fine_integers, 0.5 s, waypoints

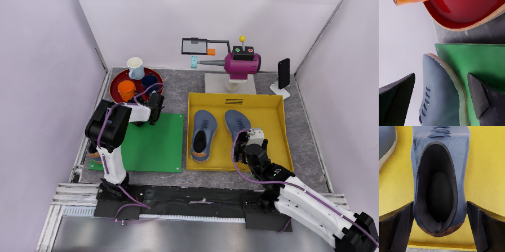R 214 -211 84, 85 8 -52, 13 -99 6, 79. L 366 356 71, 47 76 -46, -24 -39 -89, 83. Camera -165 19 903, 50 2 -86, 7 -100 2
21361,-21085,8430,-27168,-2308,-15420,7862,36558,35597,7143,-19863,5574,-3464,8260

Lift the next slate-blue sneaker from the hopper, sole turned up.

21326,-21112,8461,-27100,-2282,-15470,3821,36252,35278,7458,-19889,5946,-3269,8300
